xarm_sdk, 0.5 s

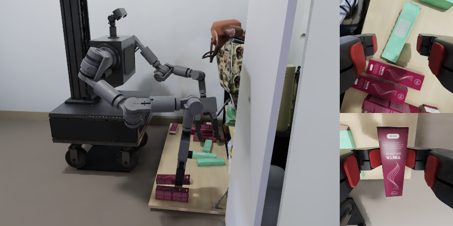R 427 -453 107, -12 0 -99, -1 -100 1, 26. L 587 201 71, 14 -34 -93, -97 -25 -5, 106. Camera 516 -1777 973, -10 93 -34, 99 10 0
right.set_servo_cartesian([427.3, -453.4, 107.2, 179.7, 6.8, -0.8])
right.set_gripper_position(210)
left.set_servo_cartesian([586.8, 200.9, 71.4, -176.9, -21.1, -76.7])
left.set_gripper_position(848)

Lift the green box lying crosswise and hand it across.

right.set_servo_cartesian([421.8, -454.0, 80.0, 179.6, 8.9, -0.4])
right.set_gripper_position(439)
left.set_servo_cartesian([585.6, 204.3, 25.8, -177.0, -20.7, -76.7])
left.set_gripper_position(609)
